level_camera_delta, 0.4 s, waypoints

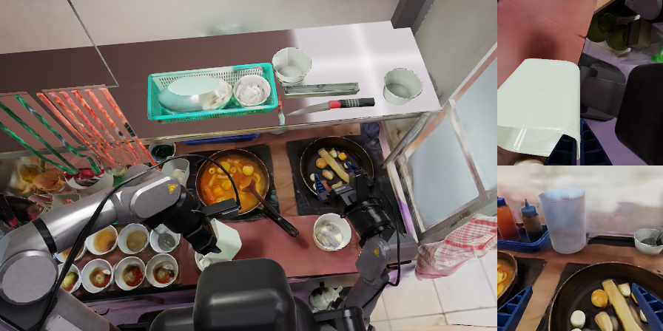R 229 941 408, -35 31 88, 93 5 36, 101. L -98 895 173, 41 87 -27, 37 -43 -82, 3. Camera 1089, -2 91 41, 100 2 0

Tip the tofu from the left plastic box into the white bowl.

L488488506504509517497
